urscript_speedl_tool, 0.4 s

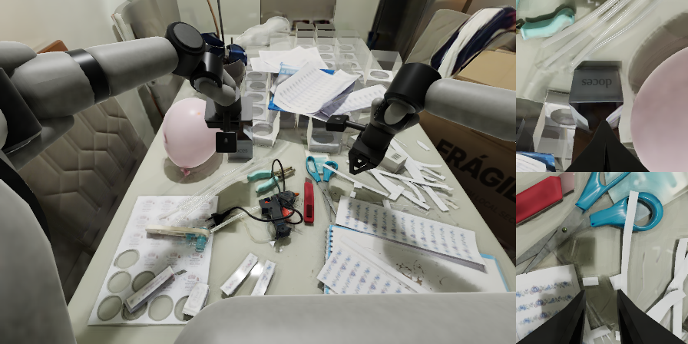R 237 444 445, -14 99 9, 54 0 84, 26. L -66 385 516, 0 94 33, -100 0 0, 0. Base. Camera 525, -1 72 70, 100 1 0

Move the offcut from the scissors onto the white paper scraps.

speedl(in_tool([0.000, 0.000, 0.000, 0.00, 0.00, 0.00]), a=5) # right
rq_move(183) # right
speedl(in_tool([0.000, 0.000, 0.000, 0.00, 0.00, 0.00]), a=5) # left
rq_move(255) # left
set_base([0.042, -0.004, 0.000])
